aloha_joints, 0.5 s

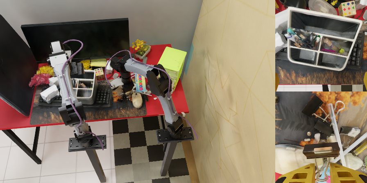R joints 41 117 97 -70 0 -65, 295 1 83, 0 -1 -100, 96 27 -1, 12. L joints 13 78 98 -84 7 10, 276 293 304, 46 -1 -89, 1 -100 2, 93. Camera -558 24 1265, 57 -6 -82, -10 -99 0
[0.230, 1.354, 1.709, -1.459, 0.122, 0.182, 1.00, 0.709, 2.044, 1.688, -1.225, 0.002, -1.133, 0.13]

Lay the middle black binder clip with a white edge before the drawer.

[0.230, 1.354, 1.709, -1.459, 0.122, 0.182, 1.00, 0.621, 1.717, 1.262, -1.058, 0.056, -0.972, 0.00]
